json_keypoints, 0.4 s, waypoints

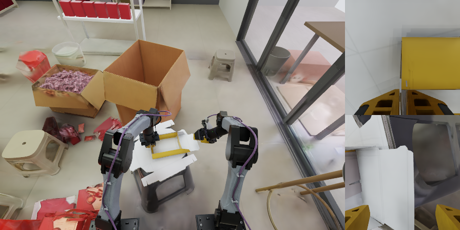R 420 -195 518, 12 66 -75, 11 -76 -65, 61. L 385 88 526, -7 -1 -100, 17 -98 -1, 3. Camera -65 -1 1345, 63 -4 -77, -5 -100 2
{"right": {"points": [405.6, -273.6, 607.8, 415.9, -164.2, 544.7, 424.6, -225.8, 492.0]}, "left": {"points": [393.3, 88.4, 646.0, 387.4, 76.3, 526.2, 383.3, 99.2, 526.3]}}

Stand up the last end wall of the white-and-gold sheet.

{"right": {"points": [404.7, -273.2, 603.8, 415.1, -161.9, 543.9, 423.9, -222.4, 489.2]}, "left": {"points": [393.2, 88.6, 646.0, 387.0, 78.1, 526.2, 383.6, 97.8, 526.3]}}
